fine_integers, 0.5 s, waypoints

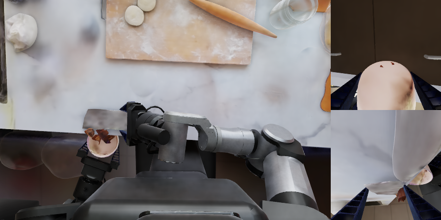R 140 166 18, 0 56 -83, -100 3 2, 72. L 42 254 -80, 90 -32 -28, 34 94 0, 98. Camera 294 -8 849, -14 3 -99, -1 -100 -3
13987,16604,1828,-18507,19265,5903,7184,4241,25437,-8000,3196,18384,-2364,9781

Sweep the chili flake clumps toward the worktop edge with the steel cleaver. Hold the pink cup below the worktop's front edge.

11814,16470,1795,-19357,18909,6482,3140,4223,25490,-8013,3164,18256,-2361,5638
